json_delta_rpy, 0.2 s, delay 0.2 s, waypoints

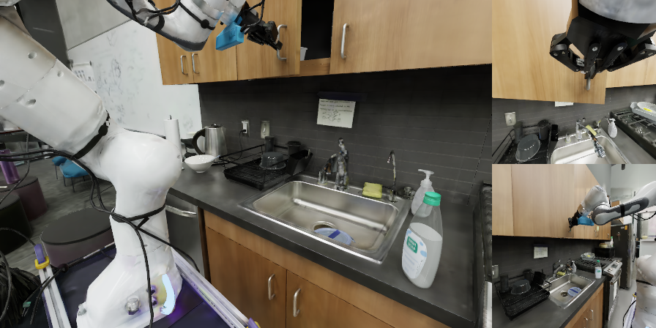R 519 19 718, 85 -22 -48, -25 -97 1, 10. Camera -157 -500 597, 67 68 -31, 70 -71 -4

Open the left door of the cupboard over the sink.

{"arm": {"position": {"x": -60.9, "y": 35.9, "z": -0.1}, "rotation": {"roll": -0.3, "pitch": -0.8, "yaw": -5.4}, "grip": 0.00}}
